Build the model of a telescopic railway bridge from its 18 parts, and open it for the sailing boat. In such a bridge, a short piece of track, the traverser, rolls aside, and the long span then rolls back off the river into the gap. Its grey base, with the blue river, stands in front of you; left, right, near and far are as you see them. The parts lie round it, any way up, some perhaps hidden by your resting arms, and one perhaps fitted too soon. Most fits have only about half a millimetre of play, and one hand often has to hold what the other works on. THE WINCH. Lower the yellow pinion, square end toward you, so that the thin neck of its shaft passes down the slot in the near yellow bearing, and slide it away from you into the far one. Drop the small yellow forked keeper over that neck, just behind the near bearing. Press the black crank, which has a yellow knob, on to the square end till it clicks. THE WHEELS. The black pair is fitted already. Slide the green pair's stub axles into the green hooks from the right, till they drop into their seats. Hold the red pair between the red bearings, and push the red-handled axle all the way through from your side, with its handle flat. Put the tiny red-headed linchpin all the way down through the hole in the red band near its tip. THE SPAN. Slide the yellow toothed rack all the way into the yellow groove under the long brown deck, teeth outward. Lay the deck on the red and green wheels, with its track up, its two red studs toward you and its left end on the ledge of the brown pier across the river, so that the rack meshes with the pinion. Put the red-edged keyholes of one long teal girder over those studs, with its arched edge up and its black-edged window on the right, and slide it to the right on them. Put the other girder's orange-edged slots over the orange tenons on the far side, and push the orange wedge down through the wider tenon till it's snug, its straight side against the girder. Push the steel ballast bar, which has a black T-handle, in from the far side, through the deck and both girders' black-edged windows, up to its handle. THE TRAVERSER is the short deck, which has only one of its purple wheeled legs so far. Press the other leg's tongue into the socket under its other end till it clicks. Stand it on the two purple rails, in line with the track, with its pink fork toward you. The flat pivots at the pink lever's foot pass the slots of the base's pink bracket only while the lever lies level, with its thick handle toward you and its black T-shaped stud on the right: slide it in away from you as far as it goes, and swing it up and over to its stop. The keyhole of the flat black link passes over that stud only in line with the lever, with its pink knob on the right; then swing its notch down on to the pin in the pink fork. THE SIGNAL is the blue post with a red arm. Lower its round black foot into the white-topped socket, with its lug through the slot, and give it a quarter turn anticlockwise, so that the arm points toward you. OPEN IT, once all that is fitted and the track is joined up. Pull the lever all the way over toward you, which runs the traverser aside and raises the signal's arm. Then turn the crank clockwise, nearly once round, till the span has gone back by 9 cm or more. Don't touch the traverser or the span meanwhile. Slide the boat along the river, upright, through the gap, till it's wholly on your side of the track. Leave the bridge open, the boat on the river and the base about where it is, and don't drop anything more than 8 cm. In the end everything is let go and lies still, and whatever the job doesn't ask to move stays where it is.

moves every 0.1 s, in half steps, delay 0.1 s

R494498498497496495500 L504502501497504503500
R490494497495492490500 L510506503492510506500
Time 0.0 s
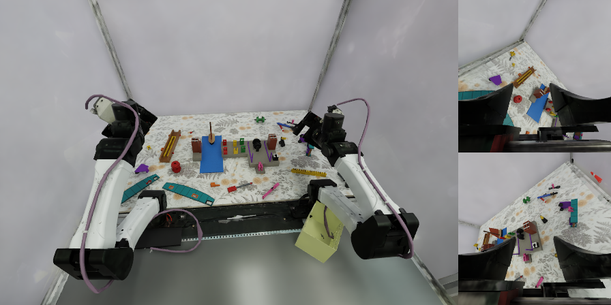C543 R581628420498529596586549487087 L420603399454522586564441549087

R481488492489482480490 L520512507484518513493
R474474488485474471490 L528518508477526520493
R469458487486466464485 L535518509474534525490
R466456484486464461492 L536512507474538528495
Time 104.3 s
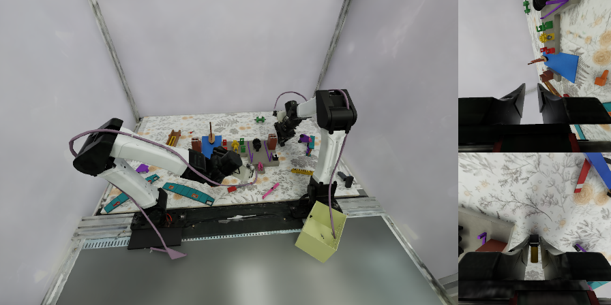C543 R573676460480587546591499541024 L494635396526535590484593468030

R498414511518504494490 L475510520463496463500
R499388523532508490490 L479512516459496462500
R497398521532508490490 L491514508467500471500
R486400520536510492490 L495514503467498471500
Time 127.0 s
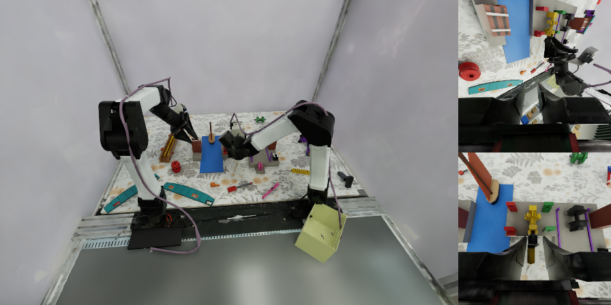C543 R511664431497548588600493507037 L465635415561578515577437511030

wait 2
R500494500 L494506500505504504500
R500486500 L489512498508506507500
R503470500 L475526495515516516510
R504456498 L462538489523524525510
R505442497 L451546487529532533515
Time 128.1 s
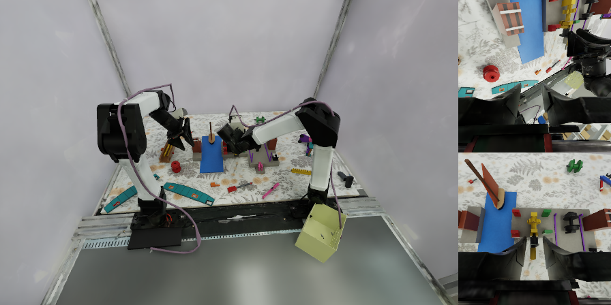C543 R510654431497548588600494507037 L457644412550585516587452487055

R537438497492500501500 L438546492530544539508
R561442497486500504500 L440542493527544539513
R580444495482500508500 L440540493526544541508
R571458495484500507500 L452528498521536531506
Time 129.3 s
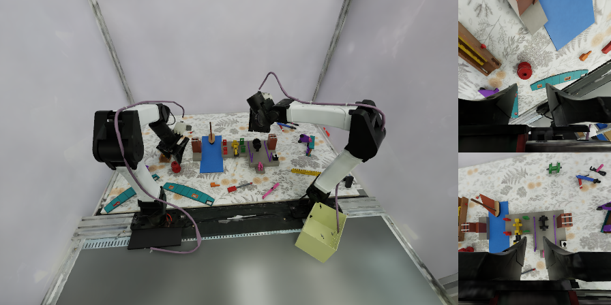C543 R533633433492561579599511502037 L441658407525595517581489442069

R533514483490498497500 L477516499510526519500
R529514485493496496500 L480516499508526518500
R526512488493498496500 L482514500507522516500
R522510490495498496500 L486514504507518514500
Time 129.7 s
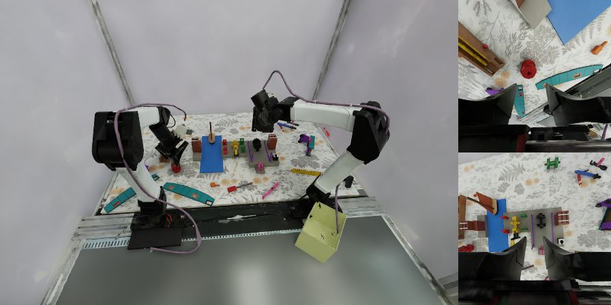C543 R536633432492564577599512501037 L439660407521596517576495435069

R518512489497498495500 L492516503505512510500
R515510489497498495500 L496518505503510508500
R513510490 L497512503503508508500
R515510492 L497510503502506507500
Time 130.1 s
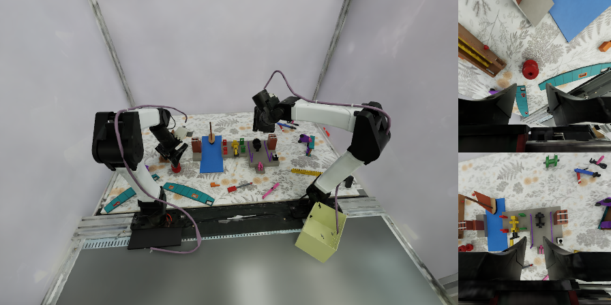C543 R537634432492565576599511501037 L438662407520596518574498433069

R512508492 L497508500500506506500
R510508495 L497508500500506506500
R504504498 L497508497500506506500
R502504501 L497508497500506506500
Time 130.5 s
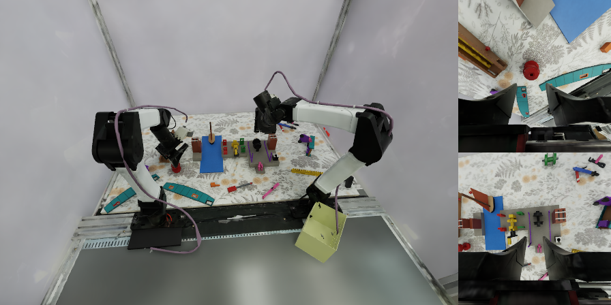C543 R538635431492565575600510502037 L438662408519596519574499433069

L497506497499504504500
hold
hold
hold
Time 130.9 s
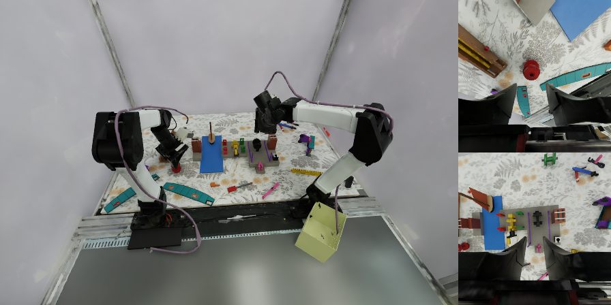C543 R538635431493565575600509502037 L437663407517597518573500431069

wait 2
L502506501
L503512503
L508528507
L509544508
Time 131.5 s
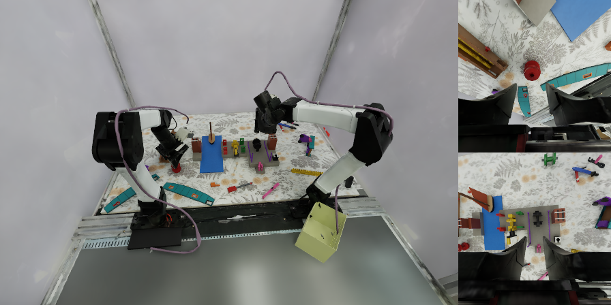C543 R538635431493565575600509502037 L438664408517597519572500431069

L511550509
L508546512
L508536515503498500500
L505526515
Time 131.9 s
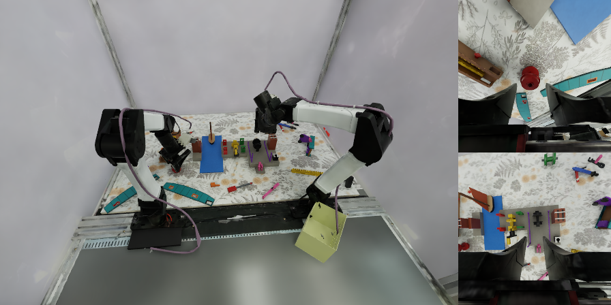C543 R538635431493565575600509502037 L439671408517597516571499429069

L505522512
L505520510
L505520507
L505518504
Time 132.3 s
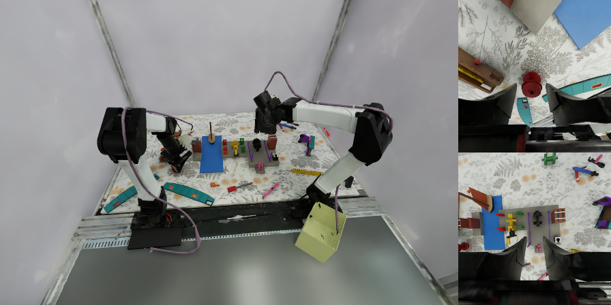C543 R538635431493565575600509502037 L440674410517597518570501429069

L503518503498494499500
L504518501498494499500
L503514500498494499500
L501510498498494499500
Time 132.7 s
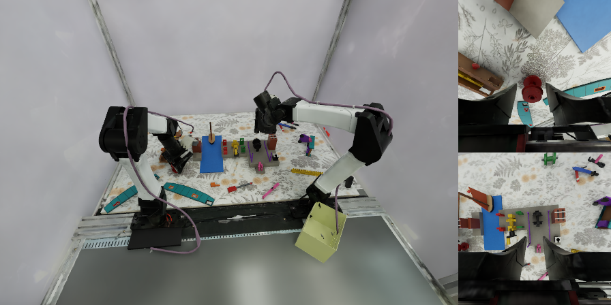C543 R538635431493565575600509502037 L440676410517597518570501428069

L501506498498494499500
L501504498498494499500
L501504496498494499500
L501504496498494499500
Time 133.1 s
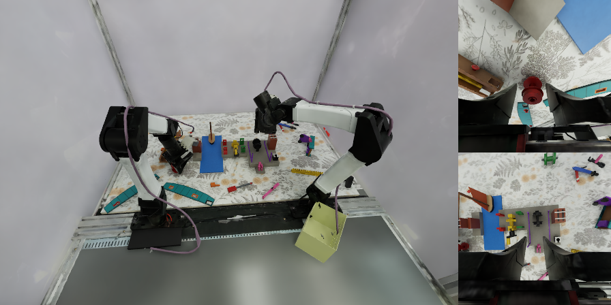C543 R538635431493565575600509502037 L440676411517597518570501429069

L501504496498494499500
hold
hold
L500500500498498499460
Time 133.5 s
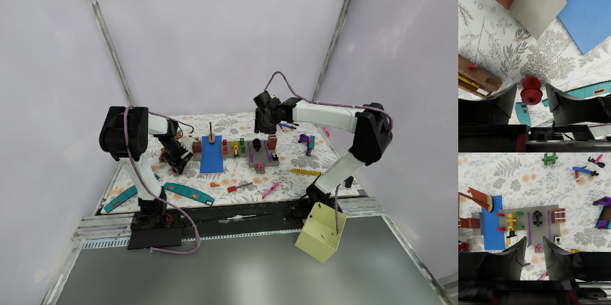C543 R538635431493565575600509502037 L440677410517597518572500430069

L500500500498500499460
L500500500500500500460
L501500498500502500460
L501500498500502500460
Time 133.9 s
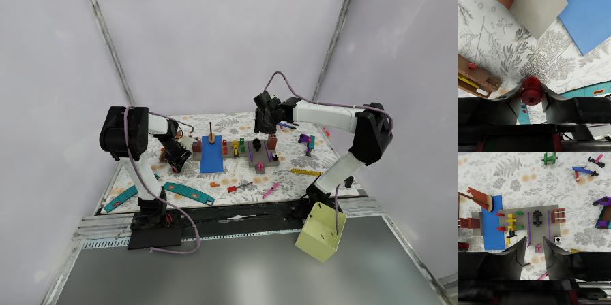C543 R538635431493565575600509502037 L440677410517597518572500431042

L500500500500500500460
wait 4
R496500499495498503500 L500492500
R492500501490496505500 L498484499
R482502500478492510500 L506468500503506503490
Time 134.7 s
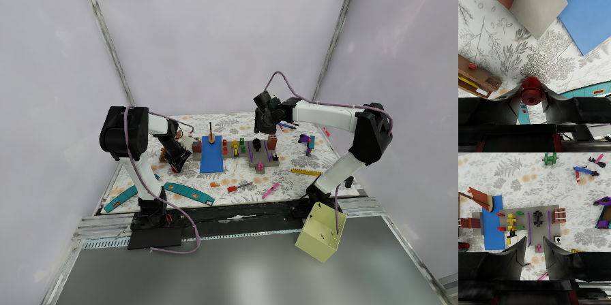C543 R538636431492566574599510502037 L440677410517597518572500431042

R475498502469488515500 L510452501505514504490
R466490500461486521506 L520446504513526509490
R462488492455486525506 L528442516522536514490
R462492483451484524507 L534448521528544516490
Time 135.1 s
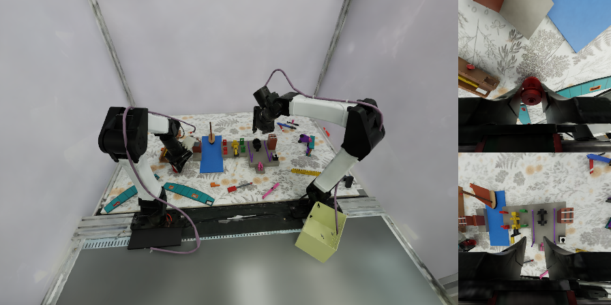C543 R534636434484575564598518504042 L443673409517597519566503425042

R461496477448484524500 L536454520528546519490
R462496473447486525505 L536460520528546519490
R464496472444486526500 L536464520530546518490
R464492469445488527505 L539464523531546519490
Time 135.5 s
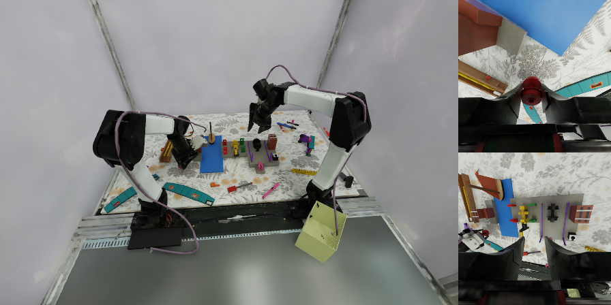C543 R529637434472585544596529504048 L450669411515596525546516413042

R464488469445488527500 L540466524531546519490
R463488466444488528500 L543462526534546519490
R463486466444490528500 L545462528534546519490
R465484464444490528500 L545460528536546520490
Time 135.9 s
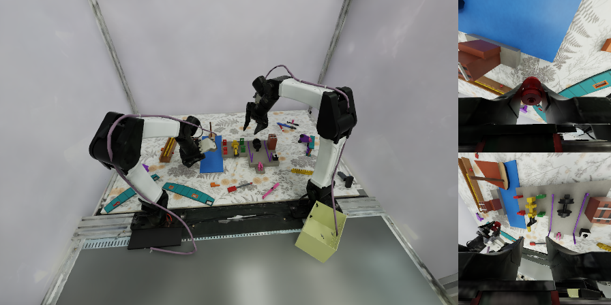C543 R524637434460589523591541500050 L458666411515594532523528407042

R464484462444490528500 L549458529537546518490
R463480460443490530500 L551456530538544520490
R463478460443492530500 L552454529538544520490
R464478462443492530500 L555450531540542521490
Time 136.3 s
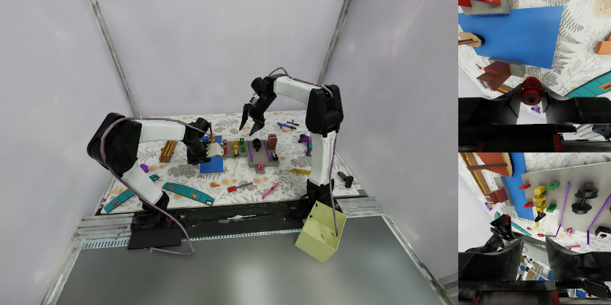C543 R519638433449586501586551493050 L467663413515591540498540408042

R466476463441494531500 L555448531540542521490
R466472463441494531500 L558446534541540520490
R467470464441496531500 L561442534543538521490
R470468464446498530500 L565440535544536522490
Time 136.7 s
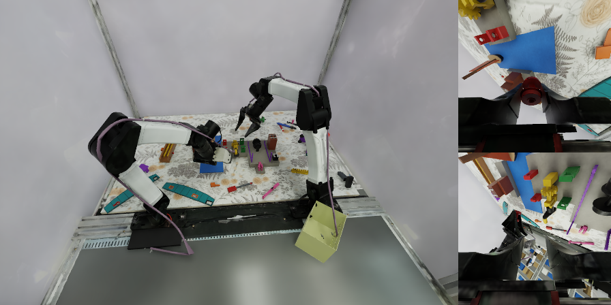C543 R514640432440578481580558481050 L476660414516586548474551418042

R473466464450498528500 L569438536544536522490
R475468465462498523500 L572436538546534523490
R472472468473498516500 L577430542547532522490
R481472473482498511500 L583422542550530519490
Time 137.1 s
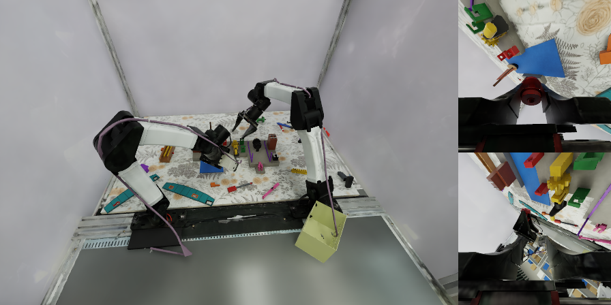C543 R510640430434568470575560473050 L485657414516581557452556433042

R487472478487500510500 L578420541548526518490
R490476478488500508500 L564426536542520512490
R490476478486500507500 L554428536539514510490
R490478478488498505500 L546432532533510507490
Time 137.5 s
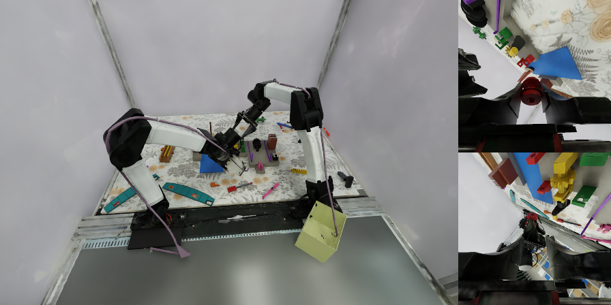C543 R510640430433567469574561471050 L494653416517574565438560449042

R493478478488498505500 L543436529532508506490
R493480481490498505500 L539440525529506503490
R495484485492498503500 L534444524526504501490
R498488490 L530448523523502501490
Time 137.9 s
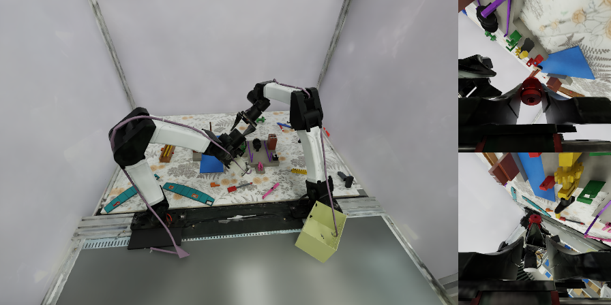C543 R509638428431564466572562470050 L498650417517570570433560457042

R500490494 L530446523523502498490
R500494500 L530448520523502498490
R500496503 L528448519521502497490
L526450519518502497490
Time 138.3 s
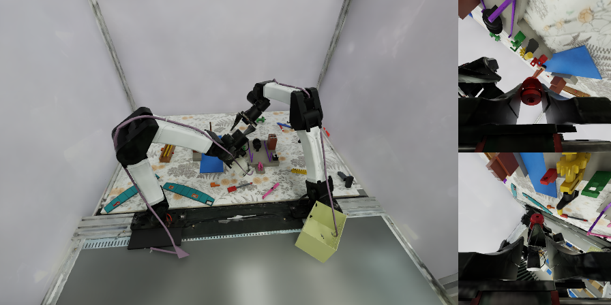C543 R509637427431563465572561469050 L501649418517567572430560461042

L520452520517500496490
L517454520515498495490
L514458517514498493490
L514458517514498493490
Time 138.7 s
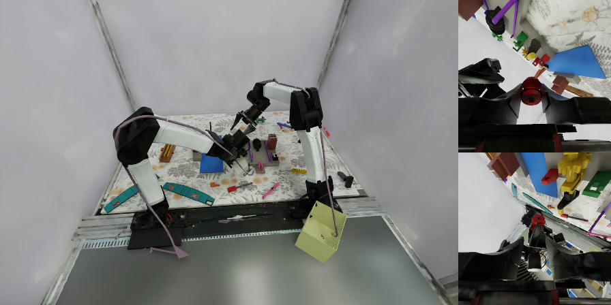C543 R509637427431563465572562469050 L502648418517566573429560462042

L514458517514498493490
L514462515512498495490
L509474511510498495490
L503488505
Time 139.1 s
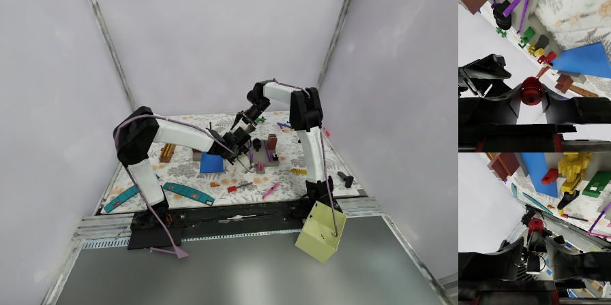C543 R509637427431563465572562469050 L504643420518562577431564465042

hold
hold
L497504497
L497504497
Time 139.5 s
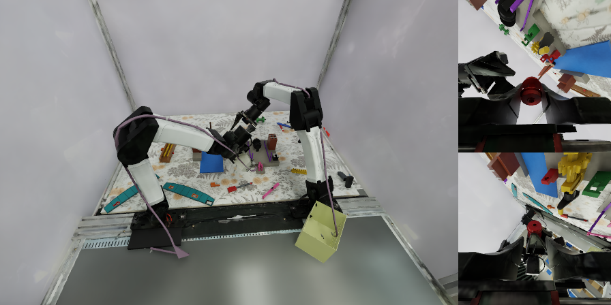C543 R509637427431563465572562469050 L504642421518560578432564466042

L497504497
L497504497
L497504497
L497504497
L498504499
L498504499
L498504499
L498504499
L498504499
L498504499
L500504497
L500504497
R496506499 L498504499
R493512496501502498500 L498504499
R484518491 L498504499
R479524485 L498504499
R477524480498500496500 L498504499
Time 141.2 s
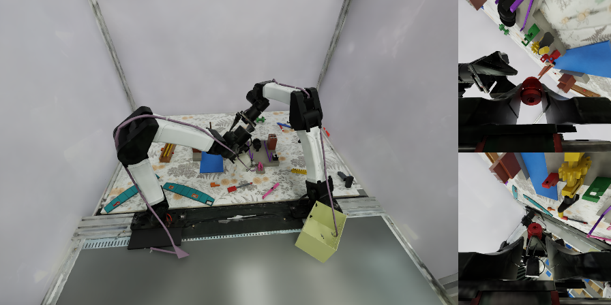C543 R507639428431564466572562469050 L504642421518560578432564466042

R485514484 L498504499
R488508487 L498504499
R492510488 L498504499
R492514485 L498504499
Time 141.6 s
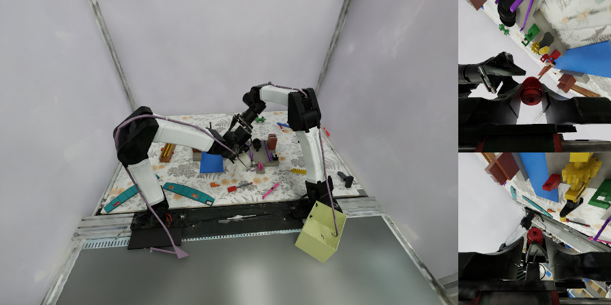C543 R504641426432564466573561470050 L504642421518560578432564466042

R493510484 L500504497
R490508484
R492506485
R495504488
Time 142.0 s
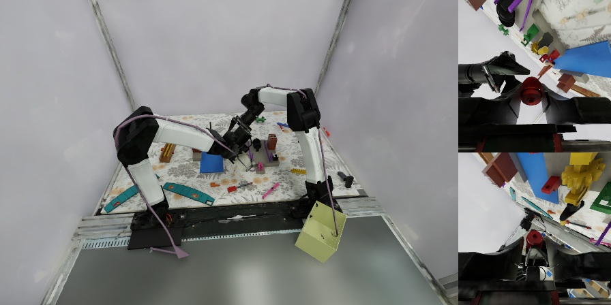C543 R503643426432564466573561469050 L504643421518561577431564466042

R498502487
R502498489
R503498487
R503498487
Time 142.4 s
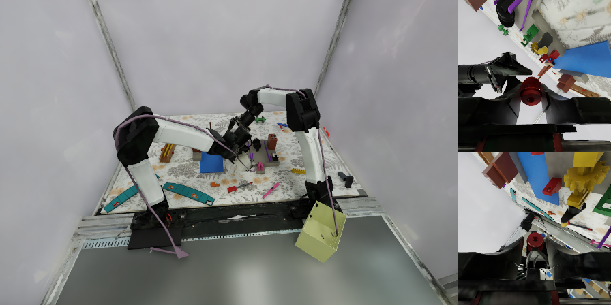C543 R502644426432564466573561469050 L504643421518561577431564466042

R503498487
R502494489
R501490493
R501488496
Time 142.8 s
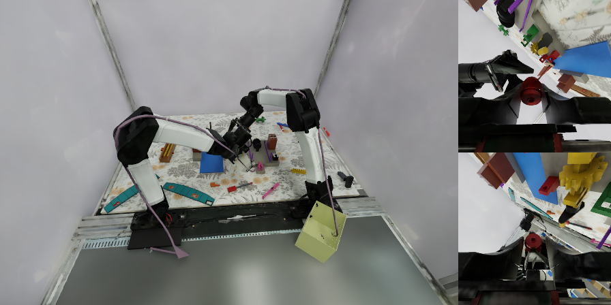C543 R502644424432565465574560468050 L504643421518561577431564466042

R501492498
hold
R502504501
R502506501
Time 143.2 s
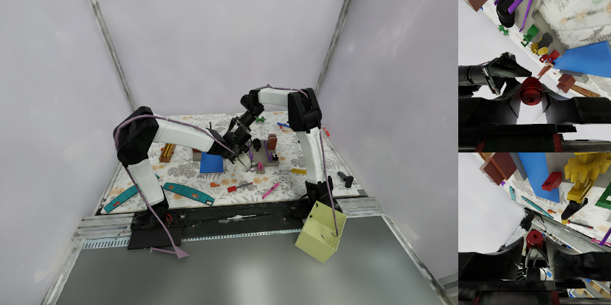C543 R502643424432565466573561469050 L504643421518561577431564466042

R502506501
R502504501
R500504500
R499504502
R499504502
R502504501
R499504502
R500504500
R500504500
R500504500
R500504500
R500504500
R500504500498500499460
R502504501498500499460
R499502502498500499460
R499502502498500499460
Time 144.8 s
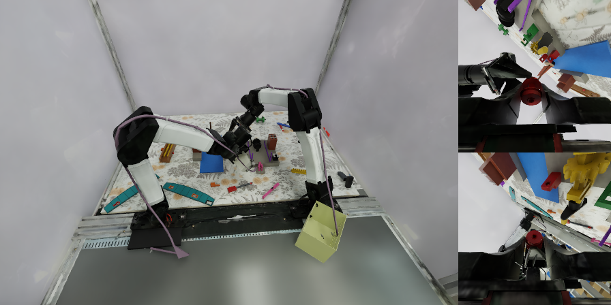C543 R502643424432565466573561469042 L503643421518561578431564466042

R499502502500500500460
hold
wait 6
R499500502500500500514
R499500502500500500507
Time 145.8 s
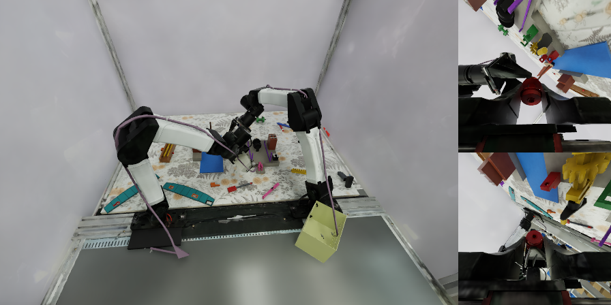C543 R502643423432565465574560469042 L503643420518561577432564465042

R500500503500500500507
R500496503
R499492502
R499490502
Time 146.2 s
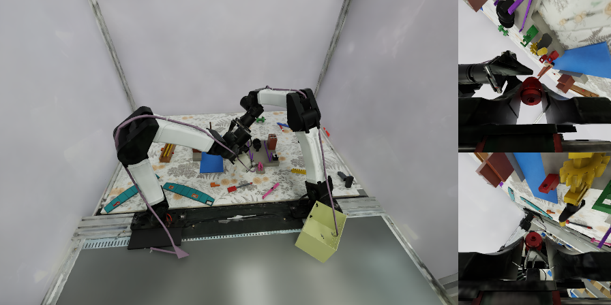C543 R502644424432565465574560468049 L504643420518561577432564465042

R500494500
hold
R498500499
R497502500
R496504502
R496504502
R496502502
R497504500
